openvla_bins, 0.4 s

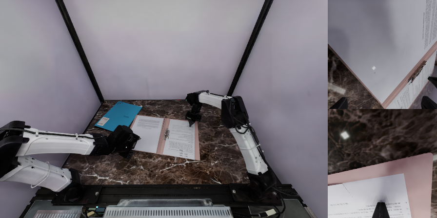R 194 117 875, -12 82 56, 89 35 -31, 0. L -161 209 693, 36 24 90, 39 -92 10, 83. Camera 675, -1 -76 -65

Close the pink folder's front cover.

128 128 128 128 128 128 0 127 130 128 127 126 129 221
